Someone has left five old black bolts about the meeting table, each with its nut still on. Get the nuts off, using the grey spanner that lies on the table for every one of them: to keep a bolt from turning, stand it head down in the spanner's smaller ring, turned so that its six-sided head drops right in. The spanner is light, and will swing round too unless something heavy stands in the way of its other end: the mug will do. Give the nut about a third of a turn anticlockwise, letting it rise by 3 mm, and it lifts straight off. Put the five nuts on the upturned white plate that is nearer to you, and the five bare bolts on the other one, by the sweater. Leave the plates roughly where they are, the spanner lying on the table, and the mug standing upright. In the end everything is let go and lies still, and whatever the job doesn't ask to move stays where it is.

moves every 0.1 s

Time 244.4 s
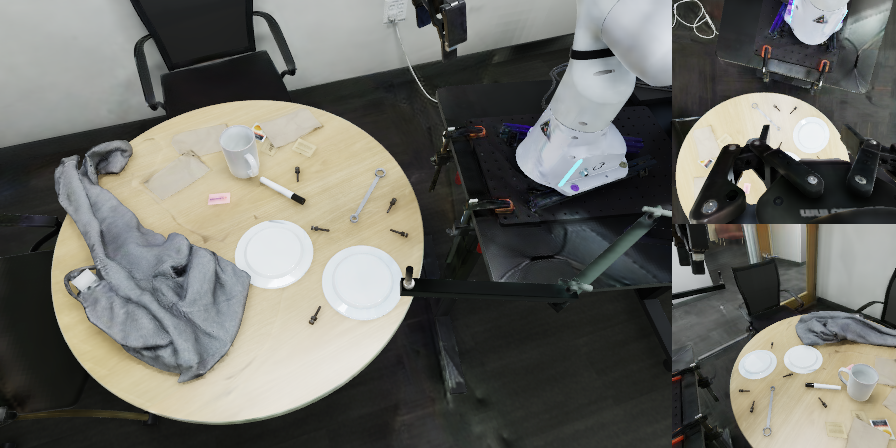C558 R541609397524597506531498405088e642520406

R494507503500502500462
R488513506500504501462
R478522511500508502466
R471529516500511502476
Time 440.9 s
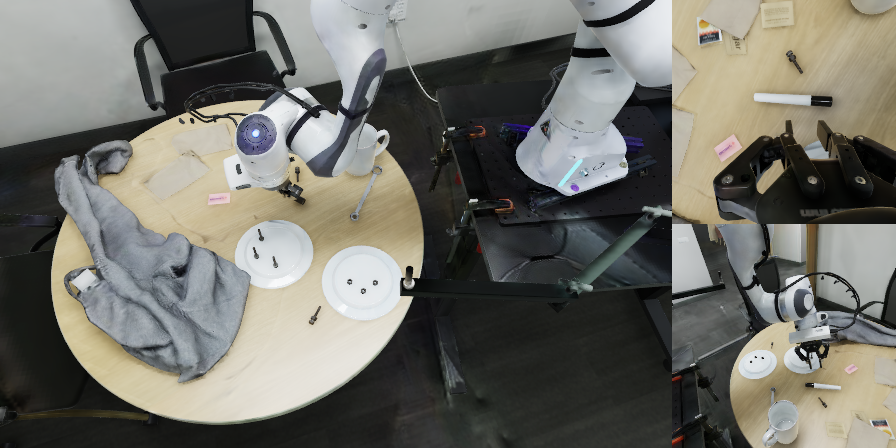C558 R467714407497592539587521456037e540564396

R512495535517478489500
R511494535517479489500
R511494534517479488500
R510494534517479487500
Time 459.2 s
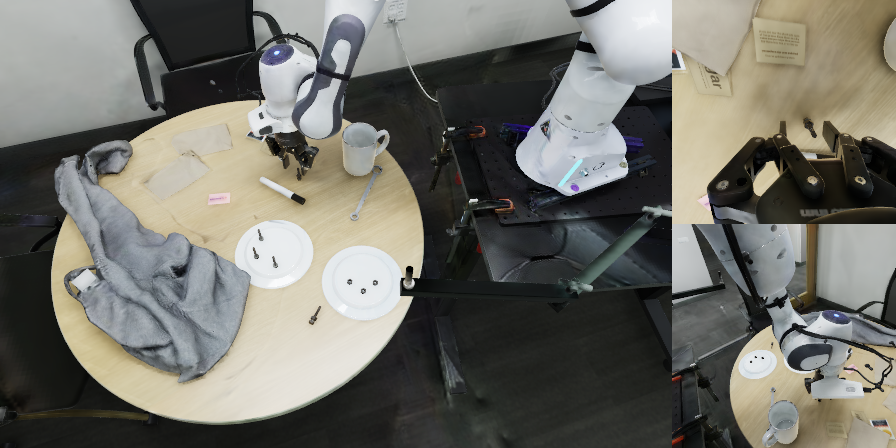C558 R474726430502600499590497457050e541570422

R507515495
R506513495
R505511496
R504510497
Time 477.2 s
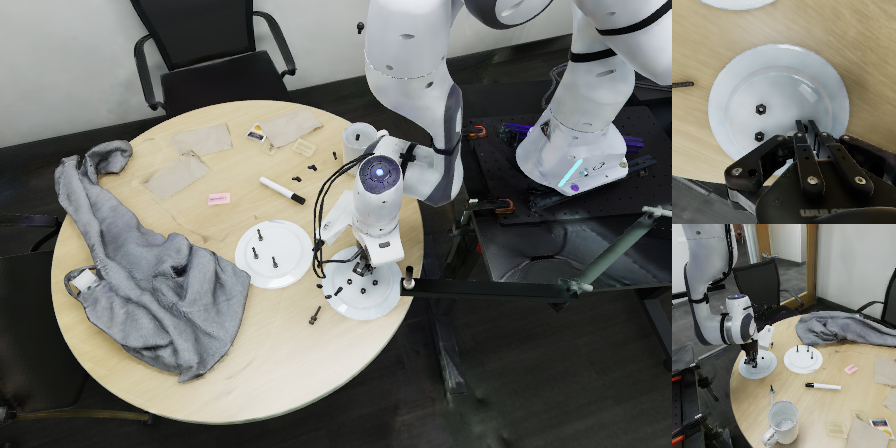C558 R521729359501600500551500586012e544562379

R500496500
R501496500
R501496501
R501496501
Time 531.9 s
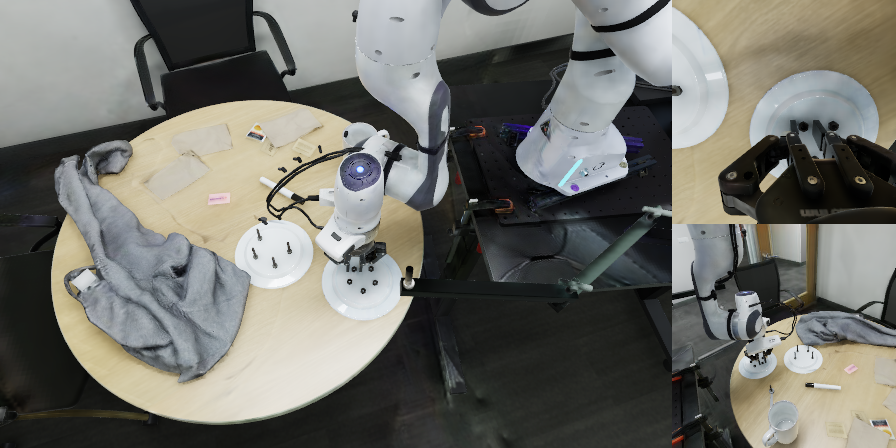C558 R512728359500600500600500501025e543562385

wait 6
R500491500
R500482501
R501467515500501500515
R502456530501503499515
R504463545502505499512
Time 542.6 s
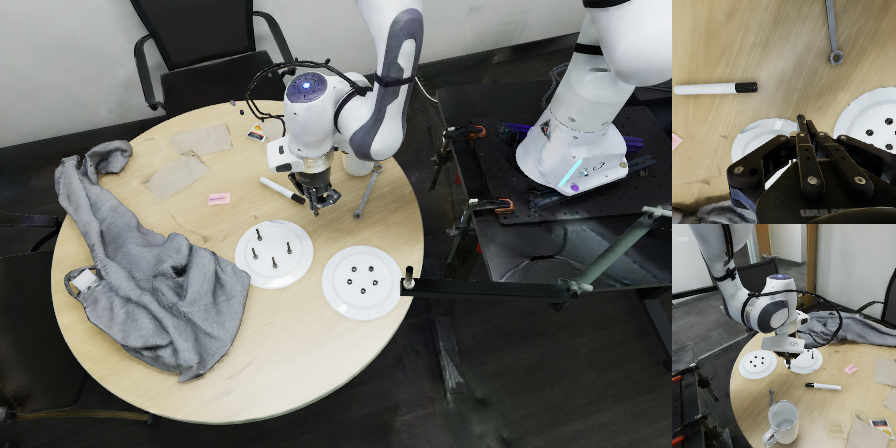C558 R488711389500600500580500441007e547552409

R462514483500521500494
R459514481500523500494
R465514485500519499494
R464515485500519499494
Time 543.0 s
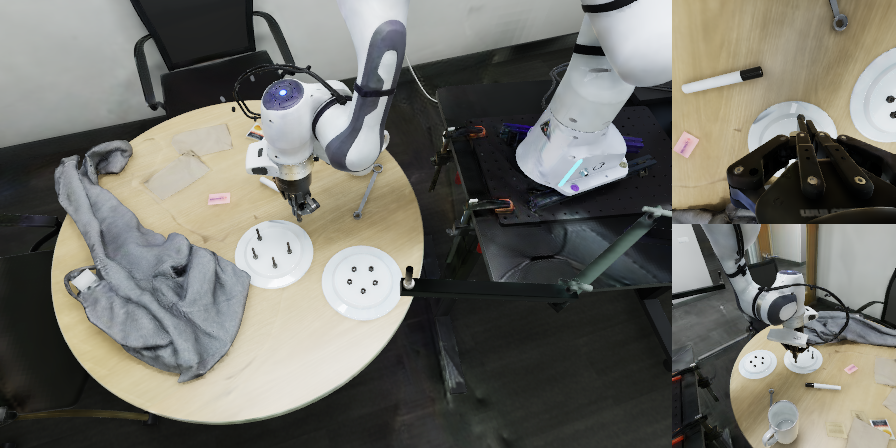C558 R478711385500600500569501427007e545555406

R466516486499519499494
R467517487499519499494
R473517489499515499494
R481522491500510499494
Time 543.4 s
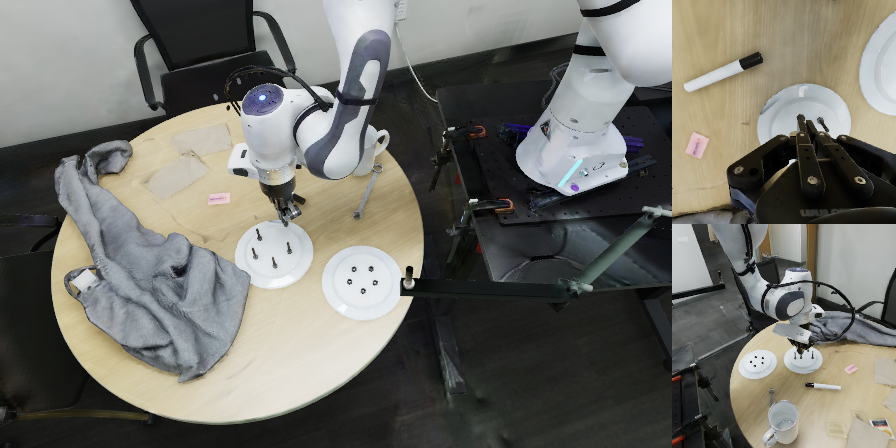C558 R471711382500600500558500419007e543559404

R488526494500507499494
R492528495500506499494
R493527497500505499494
R493525498500504500494
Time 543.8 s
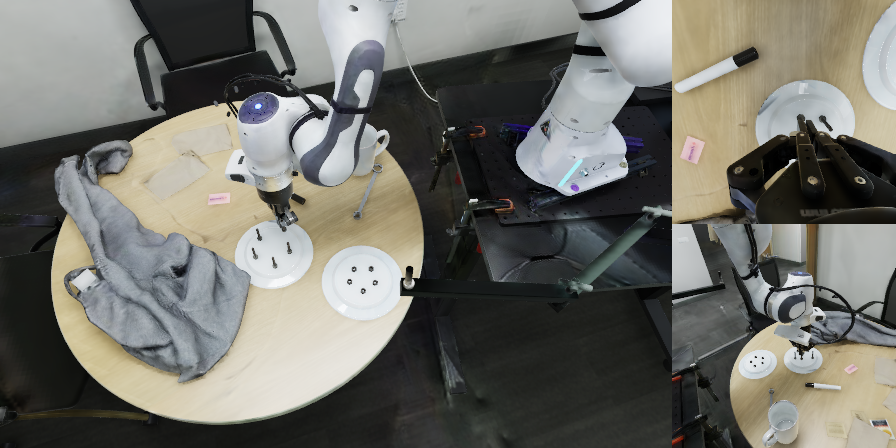C558 R470715381501600499556499417007e541562404

R492523499500504500494
R493523499501504500494
R493523499501504501494
R493520498501503501494
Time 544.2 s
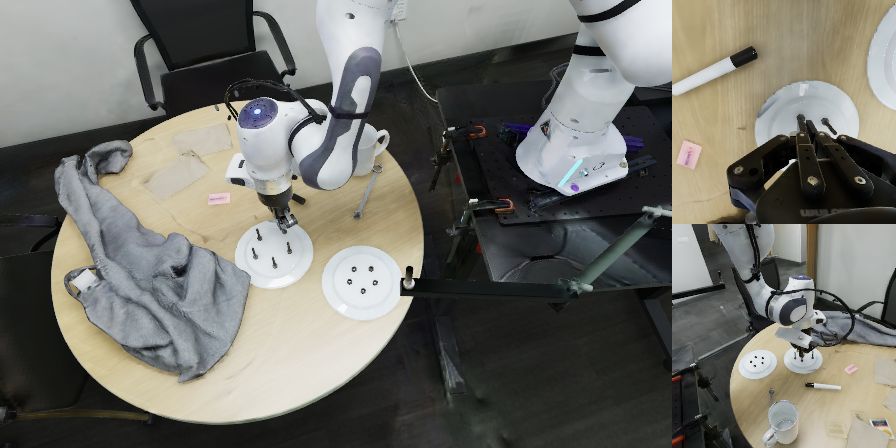C558 R470718381501600500555499417007e540564403

R493517498500503501494
R493515498500503501494
R493513499500503501494
R493513499500503501494
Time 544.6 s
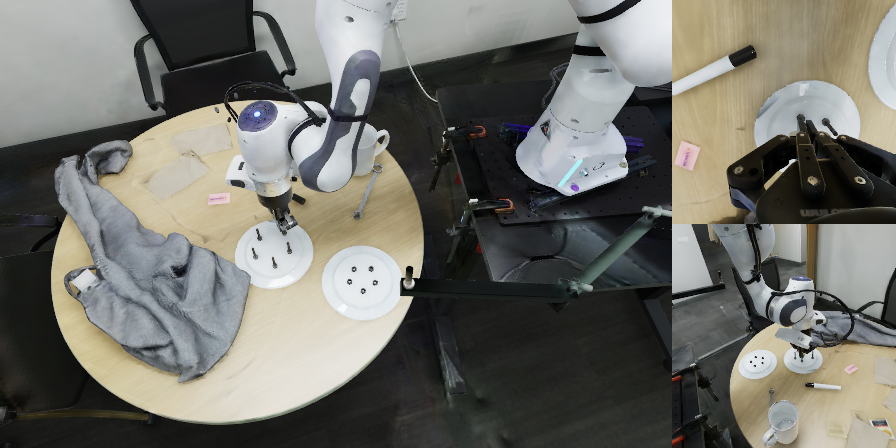C558 R470719381501600500555499417007e539566403

R494513499500503501494
R495512499
R496510498
R496506498
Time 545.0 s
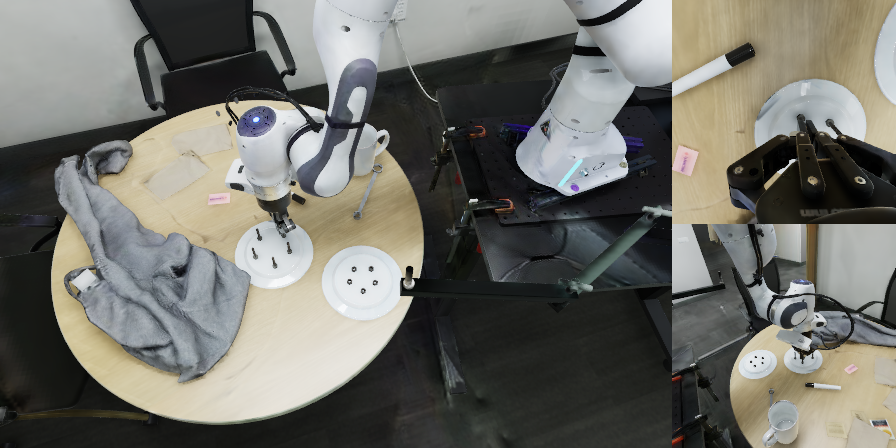C558 R469722381501600500553499416007e538568402

R497502499
R498499500
hold
hold
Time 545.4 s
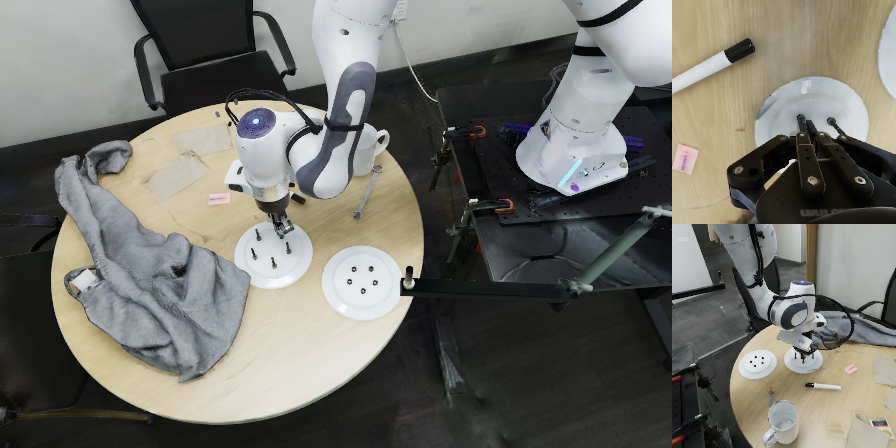C558 R468722381500600500553500415007e538569401

R502499501
R502499500
R502499500
R502499500
R502499500
R502499500
R502499500
R502499500
R502499500
R502499500
R502499500
R502499500
R502499500500500500522
R502499500500500500522
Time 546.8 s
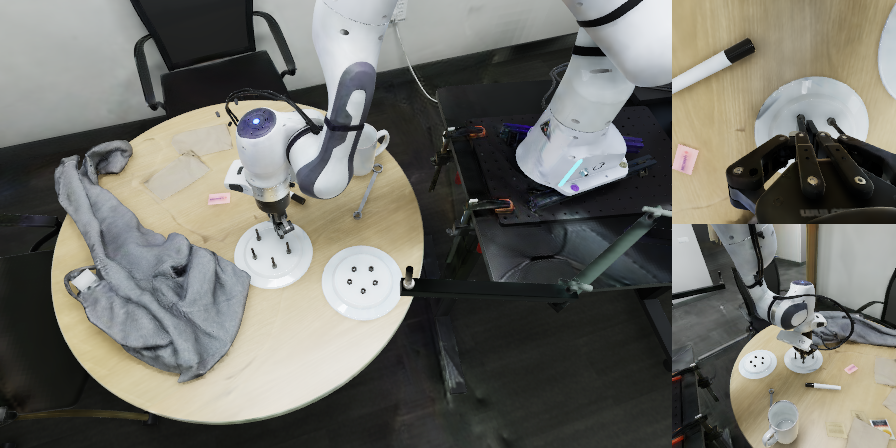C558 R468722381500600500553500415013e538569401

R501499500500500500520
R500498501500500500510
R499497501
R499497501
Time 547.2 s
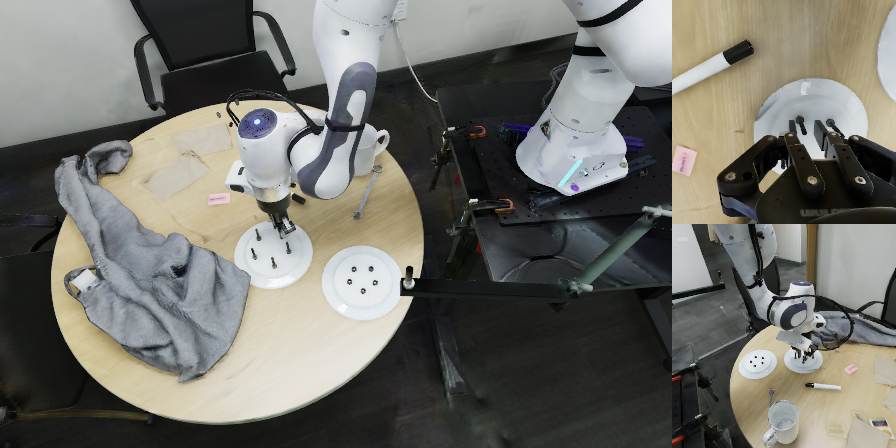C558 R468722381501600500553499415029e538569401

R499498501
R500498501
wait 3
R501492500
R500485500
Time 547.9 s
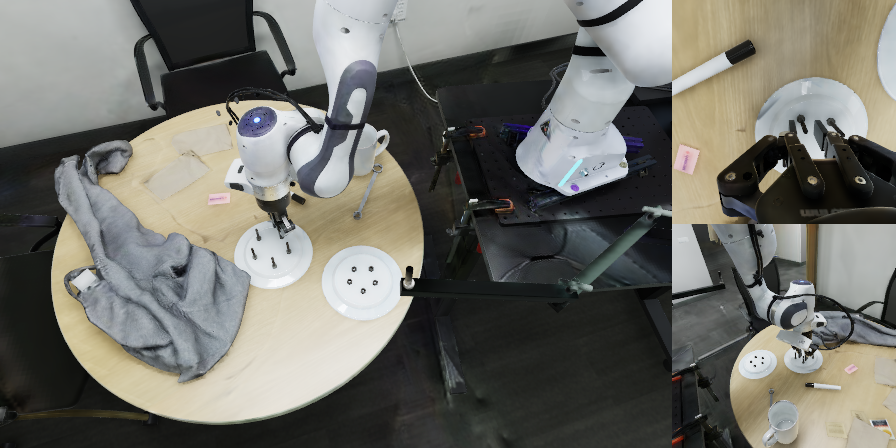C558 R468721381500600500553500415029e539567402

R501467500500500500522
R503452500500500499522
R514444506500500499518
R525441513500500498509
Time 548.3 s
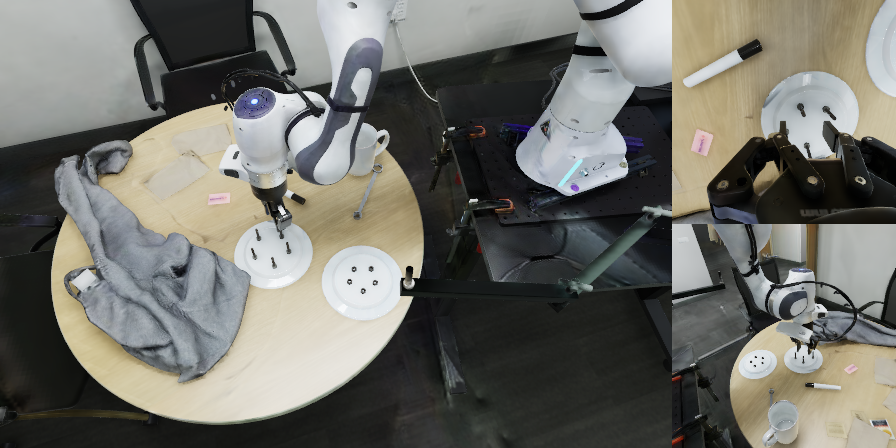C558 R467710382498600499553501415050e543559403

R538444521501500497500
R546449525501499496500
R544458523500498496500
R539465519500498497500
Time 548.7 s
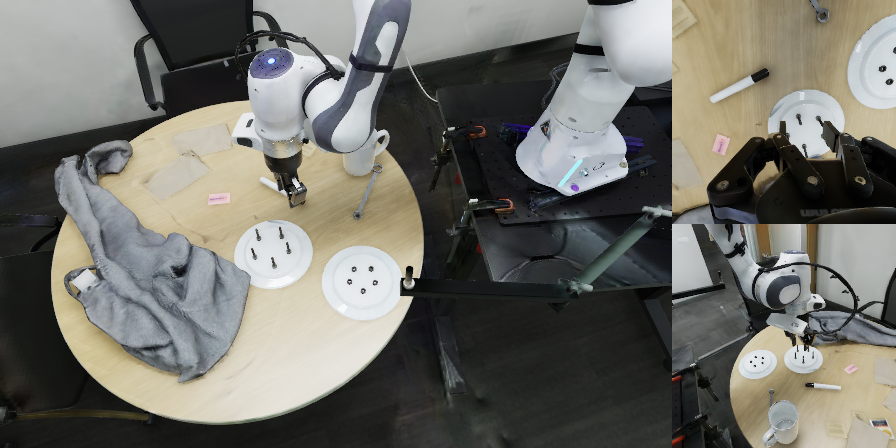C558 R476696389498600500552501414051e551546406

R527477511500498497500
R517487504
R509494499
R504498497
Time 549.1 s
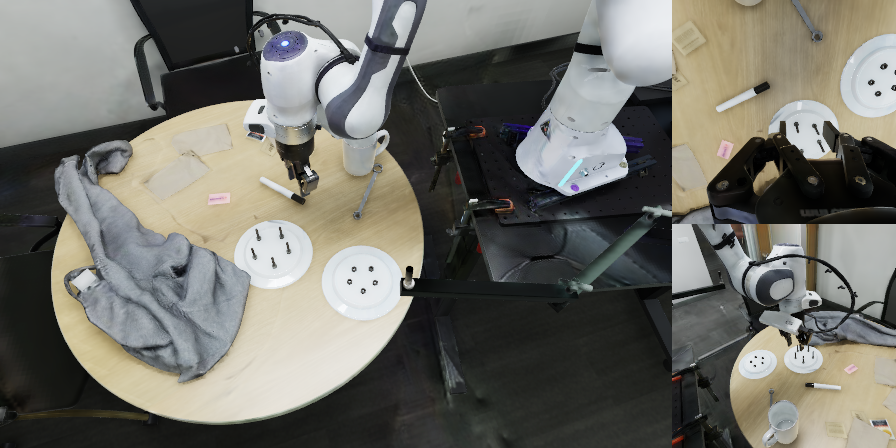C558 R481692391499600500552501415051e556540407

R502499497
hold
hold
R498499501
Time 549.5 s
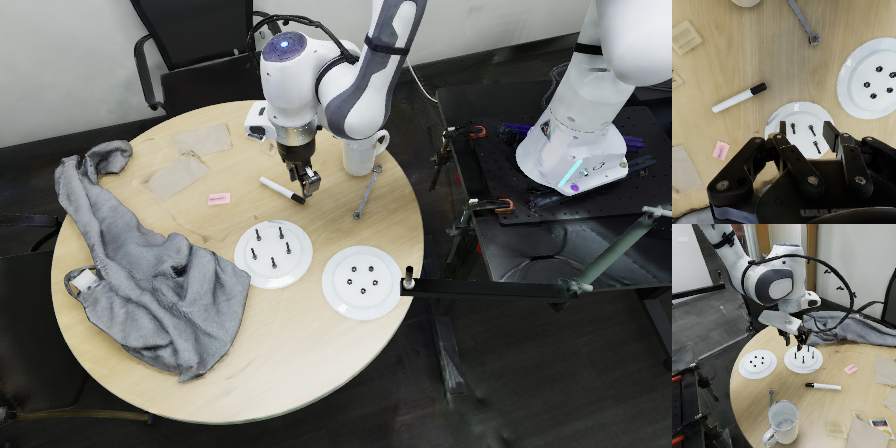C558 R482692390501600500553500415051e556540407

R497499501
R497499501
R497500500
R497500500
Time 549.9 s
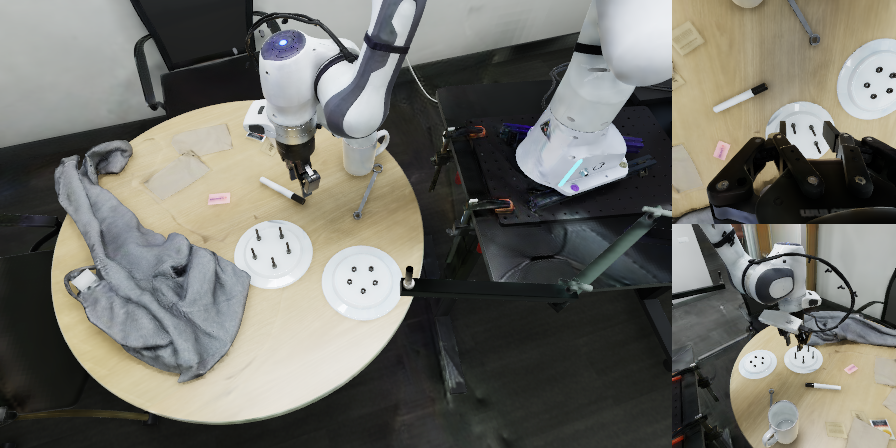C558 R482692391501600500553500415051e556540407

R498501499
hold
hold
hold
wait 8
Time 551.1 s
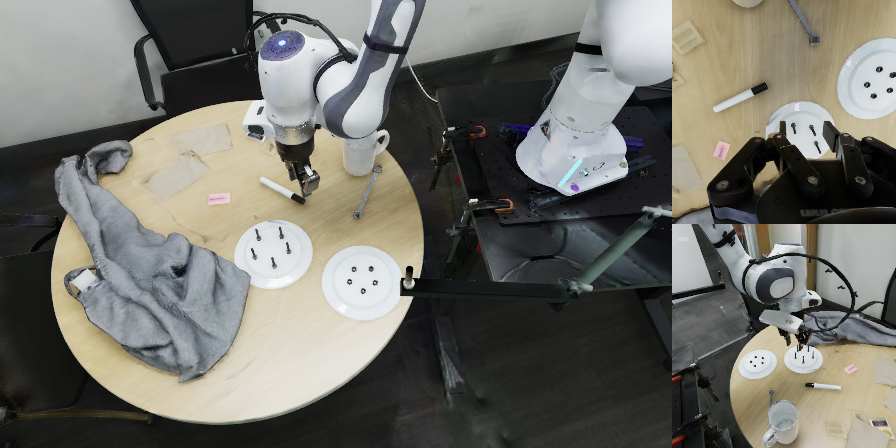C558 R482692390501600500553499415051e556540407

hold
hold
hold
hold
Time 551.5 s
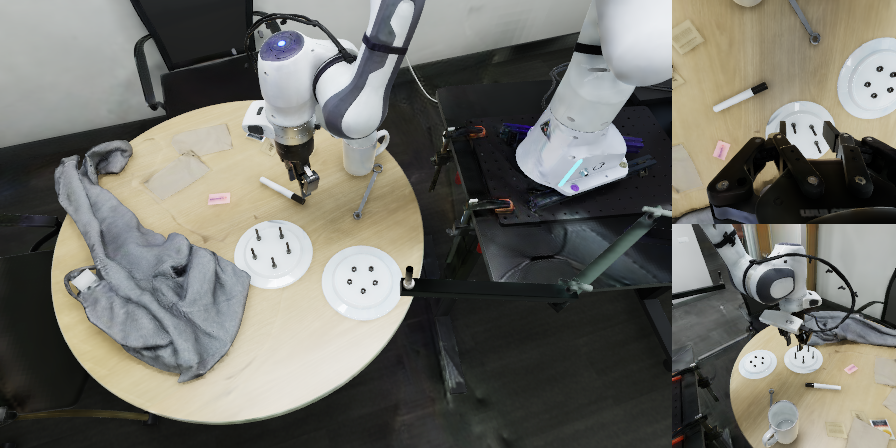C558 R482692390501600500553499415051e556540408

hold
hold
hold
hold
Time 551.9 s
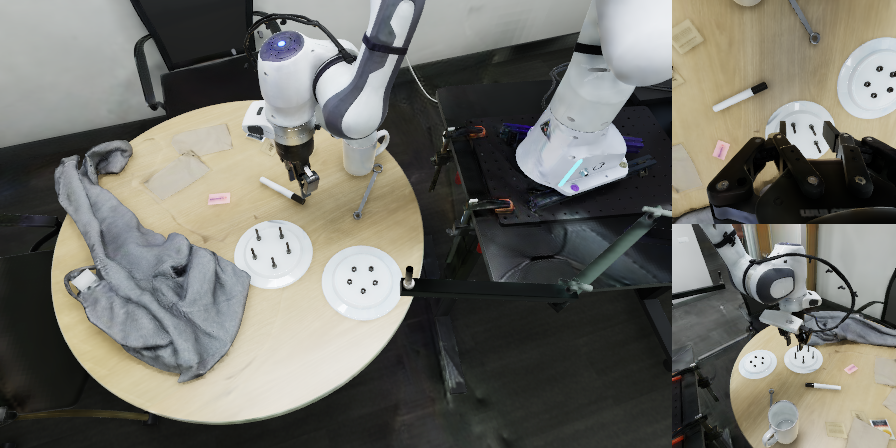C558 R482692390501600500553499416051e556540407

hold
hold
hold
hold
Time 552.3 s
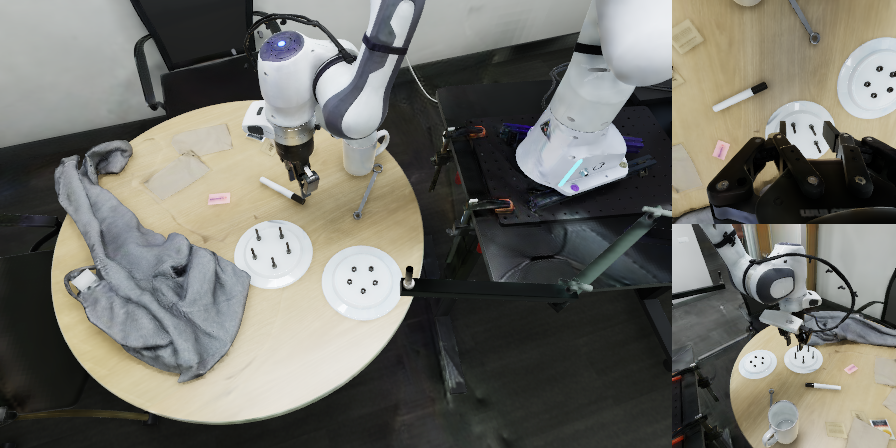C558 R482692390501600500553499416051e556540407

done
